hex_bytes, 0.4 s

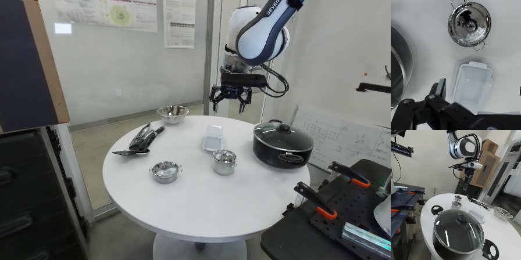R 129 261 692, -5 99 13, -100 -4 -2, 86. Camera 499, 1 44 90, 100 -2 0

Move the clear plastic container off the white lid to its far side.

66B8409AC84B75687C000
